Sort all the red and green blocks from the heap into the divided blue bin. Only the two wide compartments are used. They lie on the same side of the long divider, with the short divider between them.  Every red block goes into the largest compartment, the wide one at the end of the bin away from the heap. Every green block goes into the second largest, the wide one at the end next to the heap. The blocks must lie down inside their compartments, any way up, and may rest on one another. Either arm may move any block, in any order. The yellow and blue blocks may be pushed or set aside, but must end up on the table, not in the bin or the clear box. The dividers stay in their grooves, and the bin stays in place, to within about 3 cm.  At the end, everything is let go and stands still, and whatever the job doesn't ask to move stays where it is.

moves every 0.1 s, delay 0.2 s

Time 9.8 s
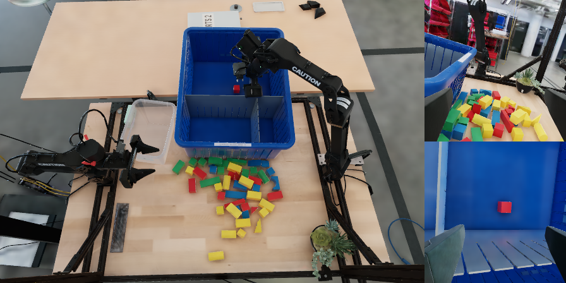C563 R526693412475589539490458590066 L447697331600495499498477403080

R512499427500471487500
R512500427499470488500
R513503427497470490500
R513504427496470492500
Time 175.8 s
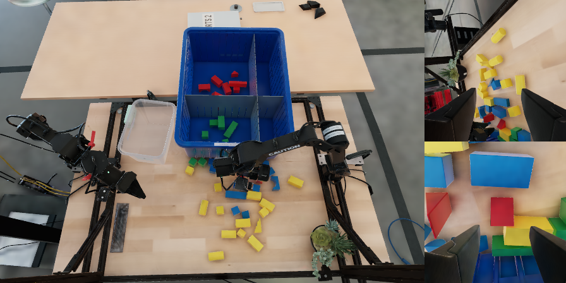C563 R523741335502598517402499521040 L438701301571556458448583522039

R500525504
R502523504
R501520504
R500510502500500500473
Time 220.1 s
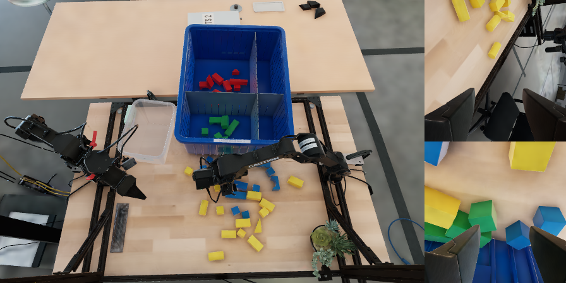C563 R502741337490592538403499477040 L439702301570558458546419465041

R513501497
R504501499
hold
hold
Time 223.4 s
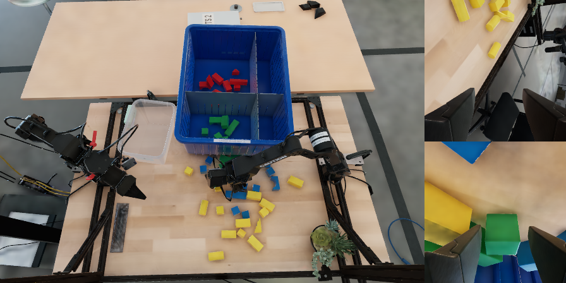C563 R504752343477587544411499455038 L439702301570558458546419465041

R501501500500500500485
R501501500500500500487
R501501500500500499487
R501501500500500499487
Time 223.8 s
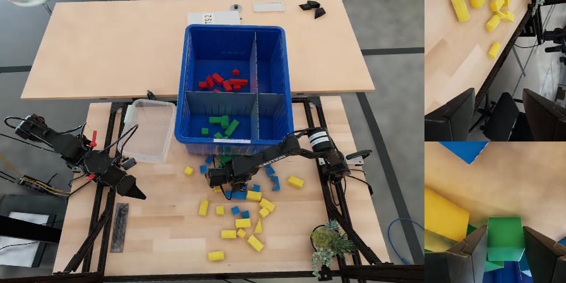C563 R504753344477587544411499455027 L439702301570558458546419465041

hold
hold
hold
hold
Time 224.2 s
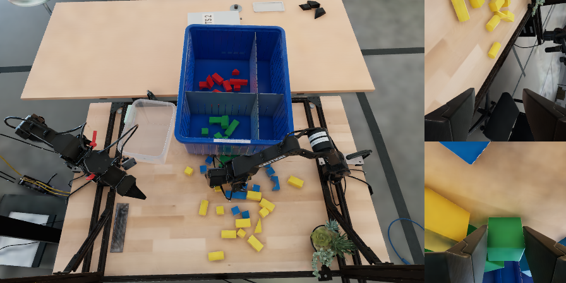C563 R504753344477587544411500455027 L439702301570558458546419465041

hold
R500487500
R500472501
R498452494502505505490
R497440489503510509490
R496433483501513511490
R496429481498512512490
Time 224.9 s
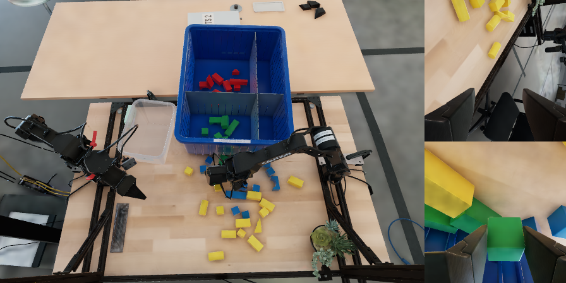C563 R504744344477586545410500456027 L439702301570558458546419465041

R497431486487517515490
R498434493478522518490
R499448502474529520490
R500460506474533520490
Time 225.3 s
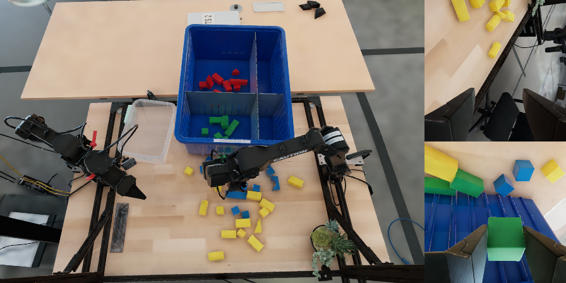C563 R502713337471585544405478480027 L439702301570558458546419465041

R501473512475536517490
R501476514475538516490
R501481515477539514490
R501484515477539513490
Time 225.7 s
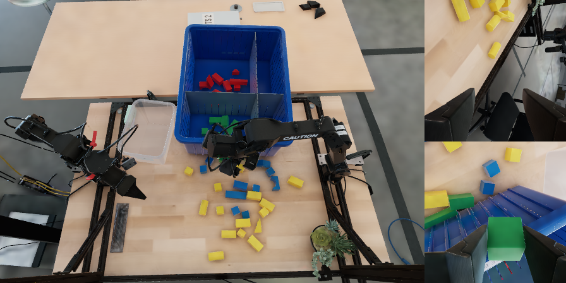C563 R502698340466590527417457536027 L439702301570558458546419465041

R502489516477539511490
R501490517477540510490
R501494520478541509490
R502495520478542508490
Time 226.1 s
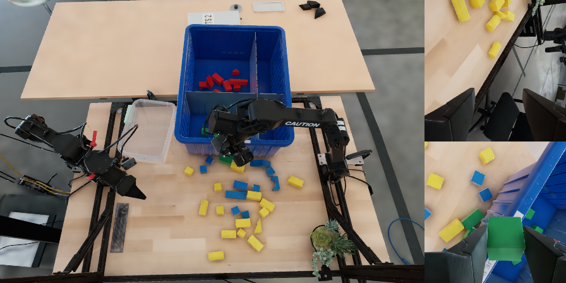C563 R502692347464591518458467584027 L439702301570558458546419465041

R502499520478541506490
R501500519478541506490
R502504521479542504490
R502506521479543503490
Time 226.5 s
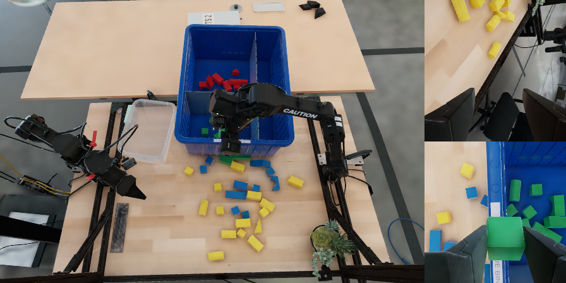C563 R502691355465593512516493598027 L439702301570558458546419465041

R502511521480543501490
R502515521480543499490
R503523520480542496490
R503528519480542494490
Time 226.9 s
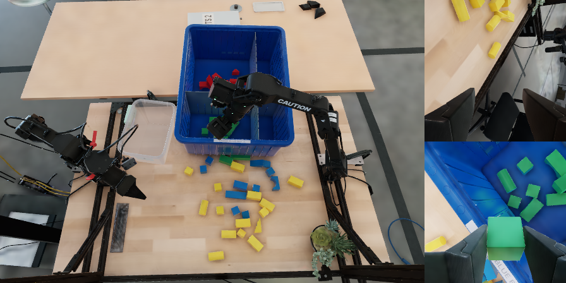C563 R503695364469595507569518570027 L439702301570558458546419465041

R504545516481540487490
R504557512482537483490
R506565506484527480490
R508567502484518480490
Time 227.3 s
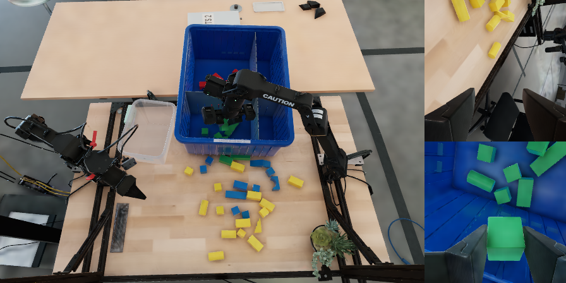C563 R505710371484599497597517515027 L439702301570558458546419465041

R508557497488508485490
R506547494492504490490
R503531494497501496490
R502522495
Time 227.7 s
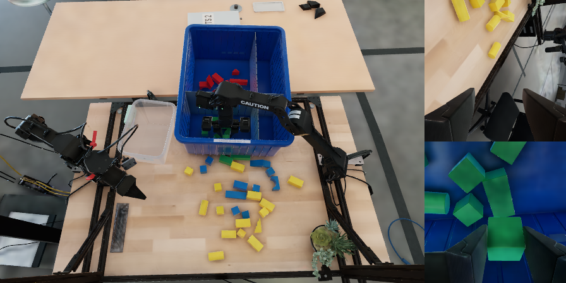C563 R508735371506598480599492492027 L439702301570558458546419465041

R500510498500501500514
R500502500500501500514
R500499500500500500511
hold
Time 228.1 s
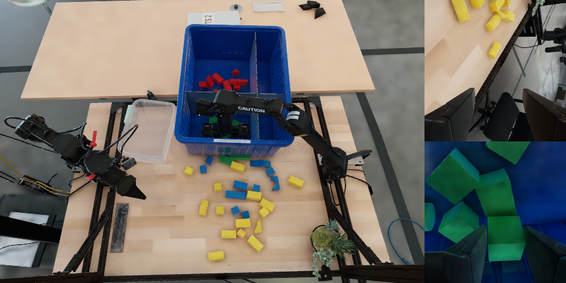C563 R509743369508597479599490491034 L439702301570558458546419465041

hold
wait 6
R498488500
R496476500
R494465499502499505534
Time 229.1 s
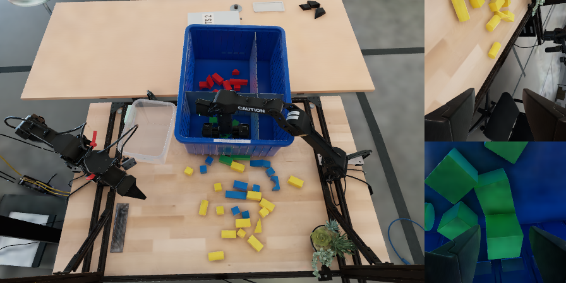C563 R509742369508597479599490491039 L439702301570558458546419465041

R494462499504498509534
R494449498506495515522
R497437497508493518505
R499435491511482521500
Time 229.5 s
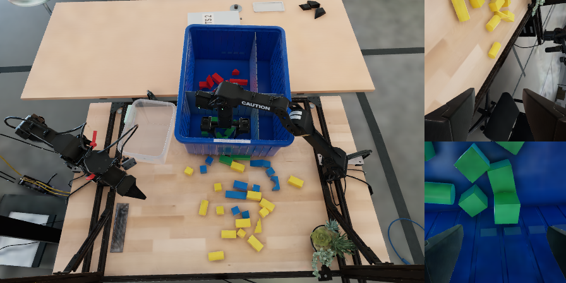C563 R507728369500598482600498493071 L439702301570558458546419465041

R501439487513473522500
R502457483516464516500
R503472482519461510500
R503486482521459505500
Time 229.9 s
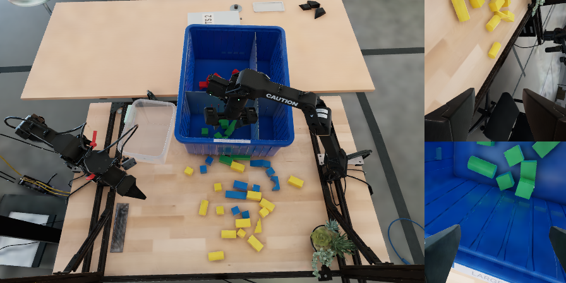C563 R506703366475597492594526522073 L439702301570558458546419465041

R502490483521459502500
R502495484522459499500
R502497485522459498500
R503499485522459497500
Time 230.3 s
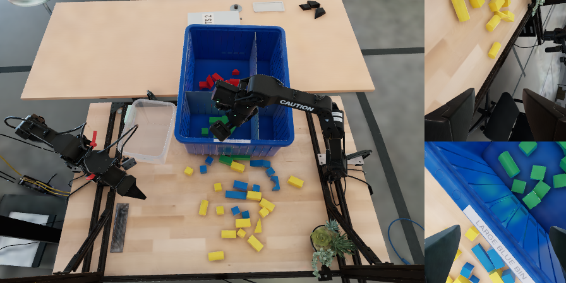C563 R506697359470595501563519575073 L439702301570558458546419465041

R503500485522459496500
R502501484522459494500
R502502485522459493500
R503503486522460492500
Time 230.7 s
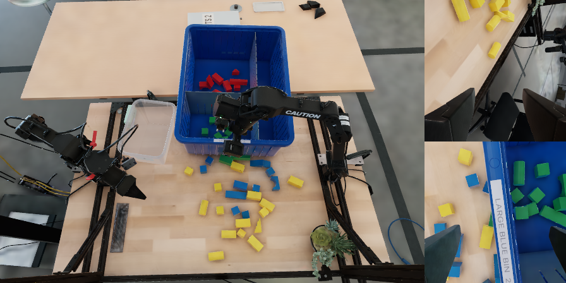C563 R507696352470595512510491599073 L439702301570558458546419465041

R503504486522460491500
R503507486521460489500
R503509486521460488500
R505512486520460487500
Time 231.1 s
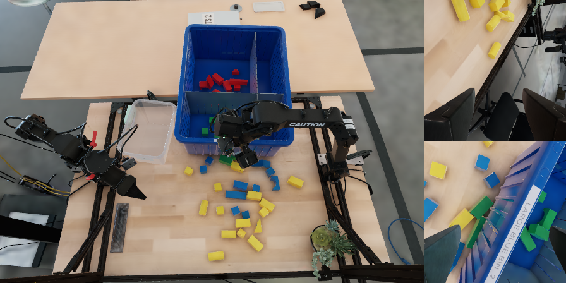C563 R509698346470593522454465582073 L439702301570558458546419465041

R505516486520461485500
R507528488518462481500
R509539489517463478500
R513556496512473478500
